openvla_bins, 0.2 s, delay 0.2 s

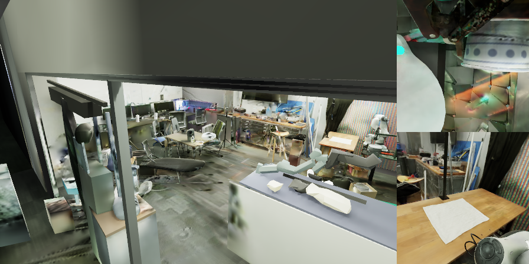R 3466 348 4092, 45 79 42, -75 7 66, 68. Camera 1471, 0 -96 -29

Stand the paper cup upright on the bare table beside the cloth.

128 122 129 140 142 121 203
